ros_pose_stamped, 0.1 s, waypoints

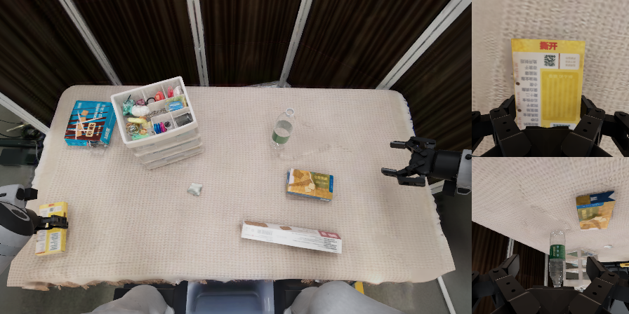R 422 -456 181, 38 72 -58, -89 46 0, 85. L 228 542 58, 0 0 -100, 20 -98 1, 72. Camera 148 -13 858, 37 0 -93, 1 -100 1
right_pose: {position: {x: 0.4221, y: -0.4560, z: 0.1813}, orientation: {x: -0.459, y: 0.761, z: 0.238, w: 0.392}}
right_gripper: {position: 0.0849}
left_pose: {position: {x: 0.2281, y: 0.5423, z: 0.0580}, orientation: {x: 0.995, y: 0.101, z: 0.002, w: 0.002}}
left_gripper: {position: 0.0721}

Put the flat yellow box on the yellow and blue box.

right_pose: {position: {x: 0.4217, y: -0.4564, z: 0.1810}, orientation: {x: -0.460, y: 0.758, z: 0.242, w: 0.394}}
right_gripper: {position: 0.0850}
left_pose: {position: {x: 0.2486, y: 0.4925, z: 0.0580}, orientation: {x: 1.000, y: 0.027, z: 0.000, w: 0.003}}
left_gripper: {position: 0.0580}
